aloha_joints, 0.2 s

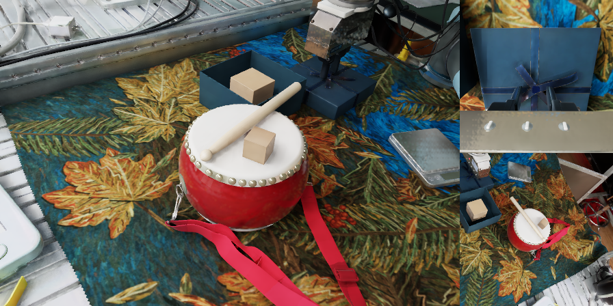R joints -48 -118 135 -107 -90 32, 262 -128 50, 0 0 -100, -99 -17 0, 30. Camera 850 320 445, -45 -59 -67, -82 56 6
[-0.843, -2.060, 2.359, -1.871, -1.577, 0.567, 0.27]

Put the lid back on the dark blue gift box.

[-0.842, -2.054, 2.369, -1.888, -1.576, 0.568, 0.27]
